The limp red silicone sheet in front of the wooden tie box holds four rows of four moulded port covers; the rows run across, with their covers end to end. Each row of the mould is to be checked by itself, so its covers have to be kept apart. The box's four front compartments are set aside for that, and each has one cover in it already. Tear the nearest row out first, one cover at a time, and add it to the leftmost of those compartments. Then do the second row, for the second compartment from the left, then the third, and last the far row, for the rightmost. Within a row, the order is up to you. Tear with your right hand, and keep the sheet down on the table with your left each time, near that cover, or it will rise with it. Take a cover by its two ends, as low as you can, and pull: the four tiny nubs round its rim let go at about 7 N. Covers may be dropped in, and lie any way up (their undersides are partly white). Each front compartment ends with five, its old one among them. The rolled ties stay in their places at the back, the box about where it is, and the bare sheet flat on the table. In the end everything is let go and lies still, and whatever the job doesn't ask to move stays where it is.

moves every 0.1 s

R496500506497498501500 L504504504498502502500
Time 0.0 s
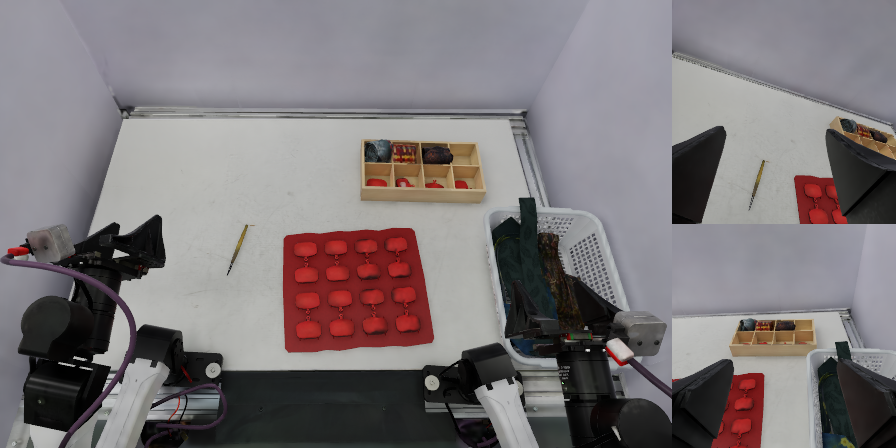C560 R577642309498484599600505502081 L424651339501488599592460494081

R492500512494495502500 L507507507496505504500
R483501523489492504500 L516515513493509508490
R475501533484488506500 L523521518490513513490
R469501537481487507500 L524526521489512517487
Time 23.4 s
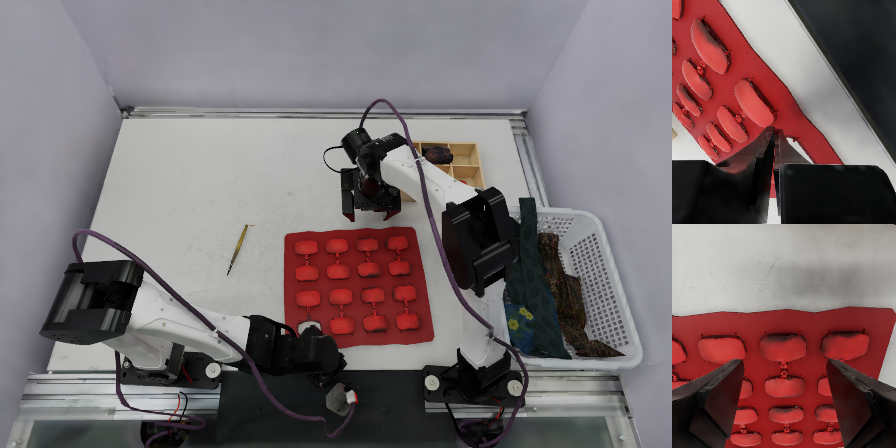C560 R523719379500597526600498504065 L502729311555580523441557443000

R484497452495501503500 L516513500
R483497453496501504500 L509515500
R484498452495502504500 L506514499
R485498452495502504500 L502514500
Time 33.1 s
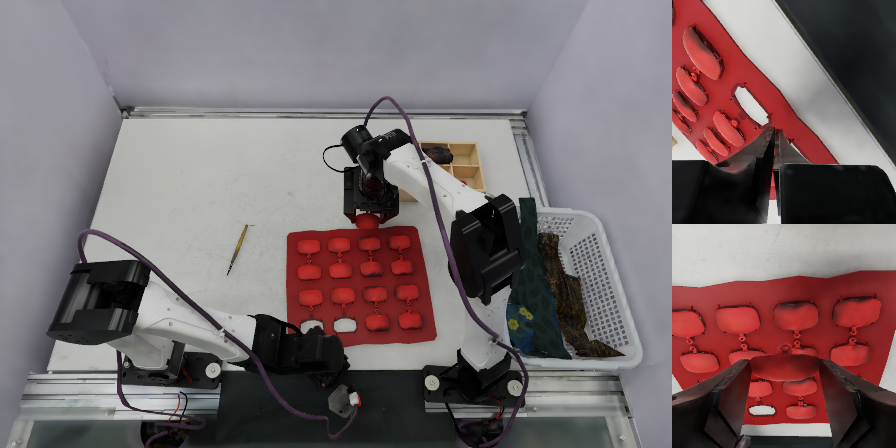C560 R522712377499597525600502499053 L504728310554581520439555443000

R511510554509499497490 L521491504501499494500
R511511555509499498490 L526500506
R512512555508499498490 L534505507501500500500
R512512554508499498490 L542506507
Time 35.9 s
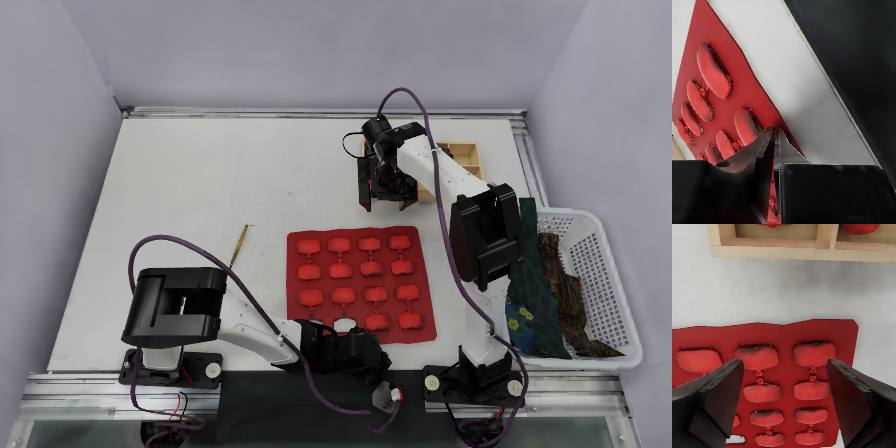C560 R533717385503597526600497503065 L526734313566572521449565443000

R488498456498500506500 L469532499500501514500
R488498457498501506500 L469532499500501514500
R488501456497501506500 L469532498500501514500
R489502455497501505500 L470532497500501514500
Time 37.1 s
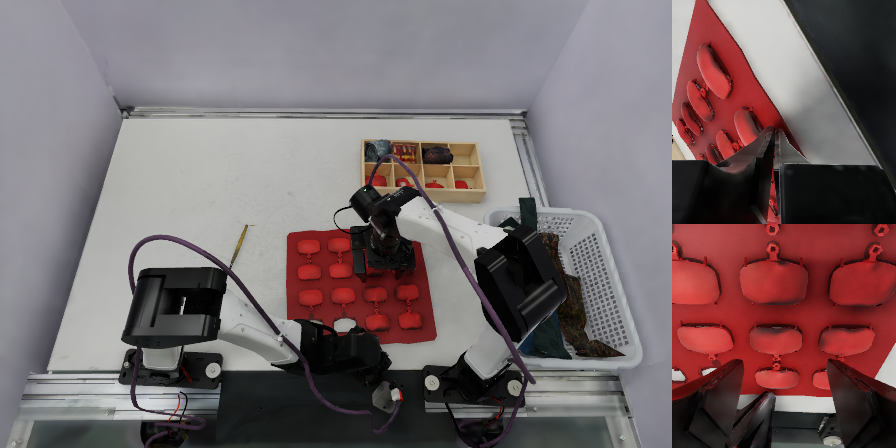C560 R528724344499599511600501508065 L526734313566572521449565443000

R493508467495502504500 L469532499500501514500
R493507472496503504500 L469532498500501514500
R493507476498503504500 L469532498500501514500
R495507475498502504500 L469532498500501514500
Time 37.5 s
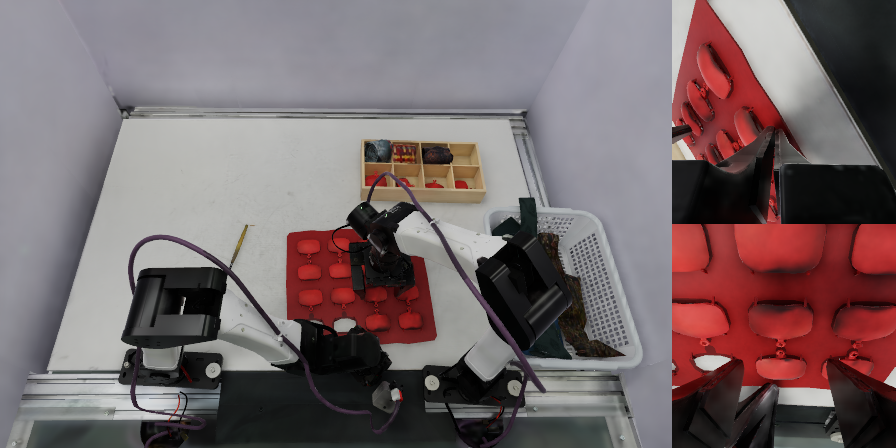C560 R528727336498600507600501508065 L526734313566572521449565443000

R495504481499502503500 L469532498500501514500
R495503485499502503500 L469532498500501514500
R495504486499502503500 L470532498500501514500
R496504486498502503500 L469532498500501514500
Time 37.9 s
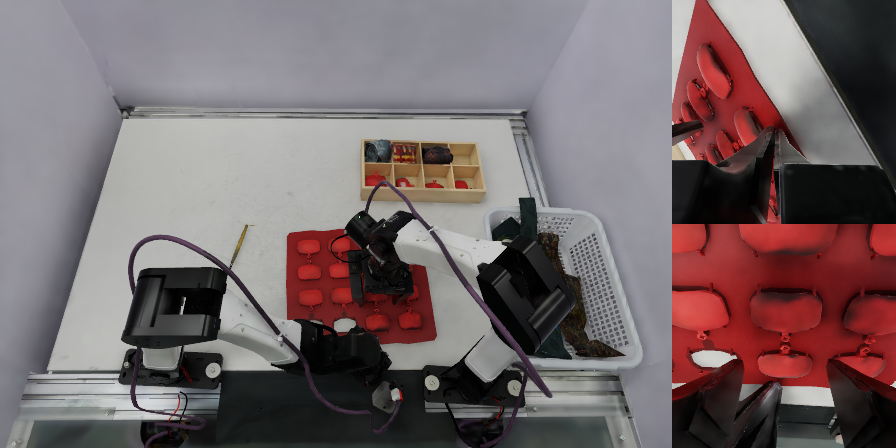C560 R527729333497600507600502508065 L526734313566572521449565443000

R497503486498502503500 L469532498500501514500
R497503487498502503500 L470532498500501514500
R497503487499502503500 L469532498500501514500
R497504486498501502500 L469532498500501514500
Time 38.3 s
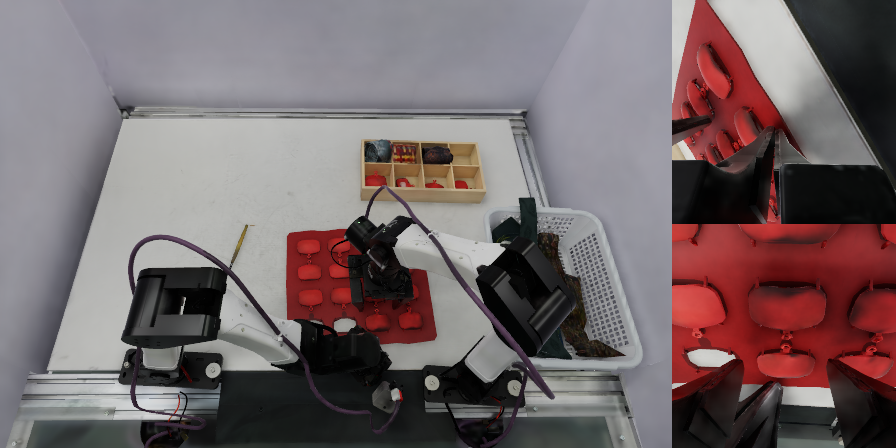C560 R527730331497600506600503508065 L526734313566572521449565443000

R497504486499501502500 L469532498500501514500
R497502488499501502500 L469532498500501514500
R498501490499502502500 L471531498500501514500
R498499492499502502500 L471530499500501514500
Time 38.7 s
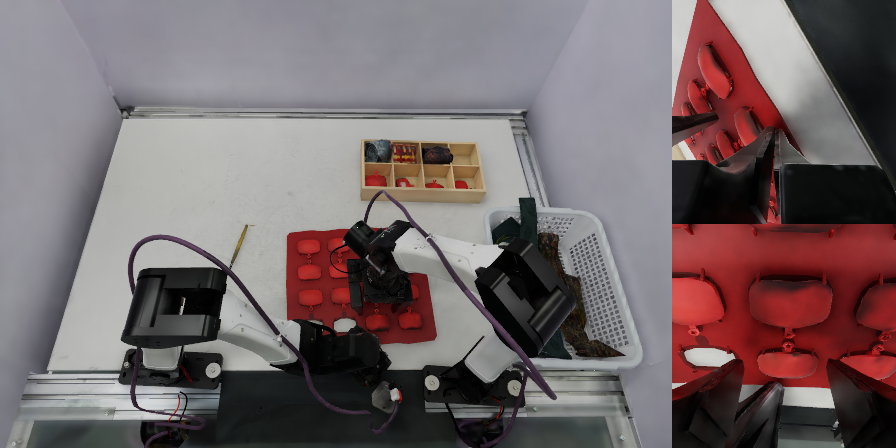C560 R526731330497600506600503508065 L526734313567571521449565444000

R498499493499502502500 L471531499500501514500
R498499493499502502500 L471531499500501514500
R499499493499502502500 L471531498500501514500
R499499493 L471531498500501514500
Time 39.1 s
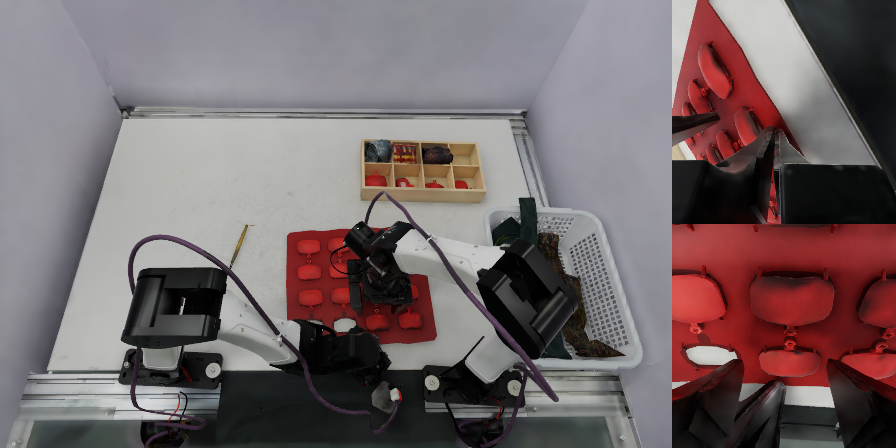C560 R526731329496600506600504507065 L526734313567571521449565444000

R499499495 L471531499500501514500
R499500497 L471531499500501514500
L471531499500501514500
L471530498500501514500
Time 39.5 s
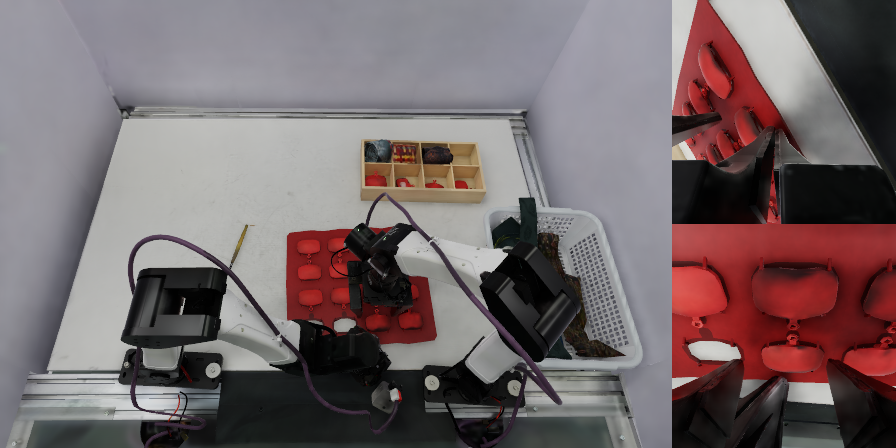C560 R526731328495600505600505506065 L526734313567571521449565444000

L471531498500501514500
L471531498500501515500
L471531499500501515500
R501506498498500498500 L471531499500501514500
R502511496496500497500 L471531499500501515500
R504516494495500495500 L471531498500501515500
R506520492493500493500 L471530499500501514500
R508522491492500492500 L471531499500501515500
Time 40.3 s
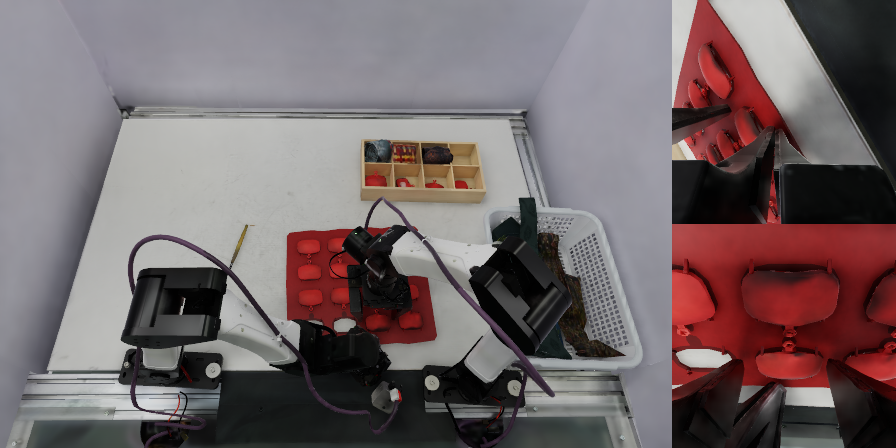C560 R527735326499600501600501506065 L526734313567571521449565444000

R509522491492500491500 L471531499500501515500
R507516493494500493494 L471530498500501514500
R506514494495500494494 L471531498500501514500
R507514494496500495487 L471531498500501515500
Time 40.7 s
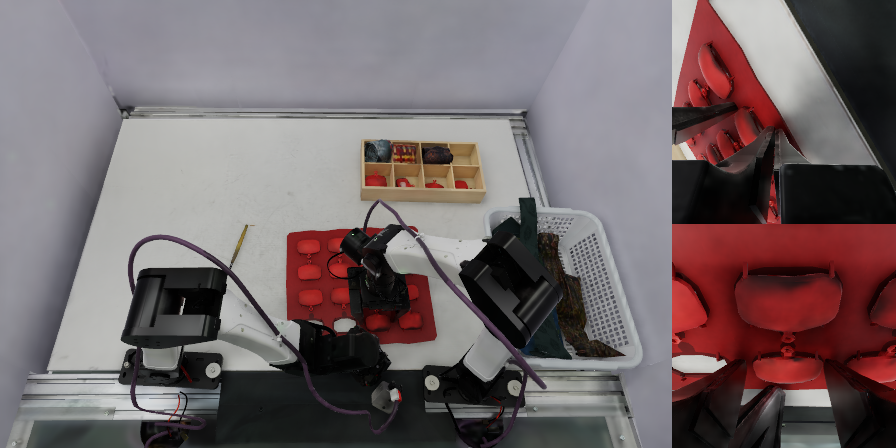C560 R527736326501600498600500506061 L526734313567571521449565444000

R507514494496500495491 L471531499500501515500
R507512496497500495483 L471531499500501515500
R505510497498500496487 L471531499500501515500
R504507498499500498488 L471531498500501515500
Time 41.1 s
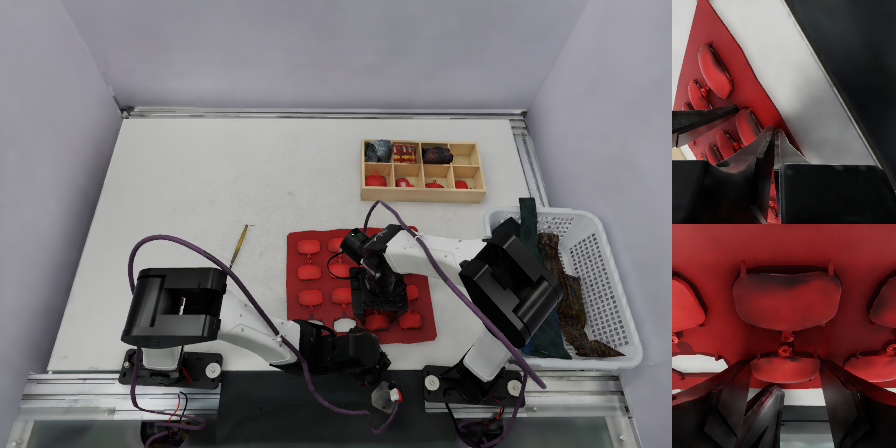C560 R527736326501600497600499506053 L526734313567571521449565444000

R502503499500500499488 L471531498500501515500
R502498500501500500488 L471531498500501515500
R501494501502500501490 L471531499500501515500
R501475501 L471531499500501515500
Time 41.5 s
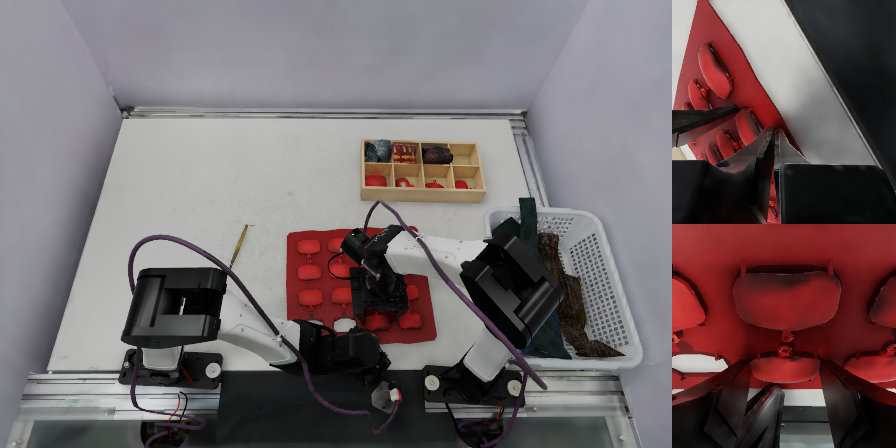C560 R527736326501600498600500506053 L526734313567571521449565444000

R500457501 L471530499500501515500
R500448502 L471531498500501515500
R499446501 L471531498499500514500
R504468497498500498490 L471531498499500514500
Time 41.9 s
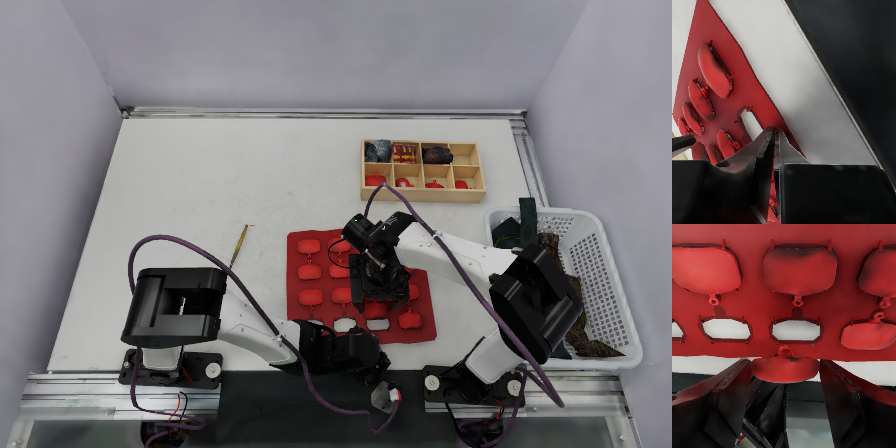C560 R525723328496600503600504506053 L526734313567571522449565444000

R508485493496500495490 L471531498499500514500
R507494494496500496490 L471530498499500514500
R503494497498500497490 L471531498499500514500
R501494500 L471531498499500514500
